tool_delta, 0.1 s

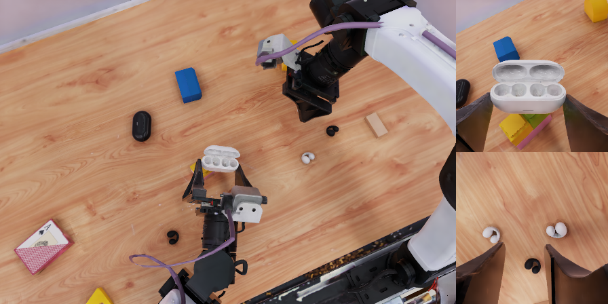R 147 669 272, -45 87 -17, 12 25 96, 41. L -14 648 147, 6 -1 100, 96 27 -6, 68. Camera 755, 0 96 26, 100 0 0

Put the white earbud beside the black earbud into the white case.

R484518506503511471501 L500500500500500500487
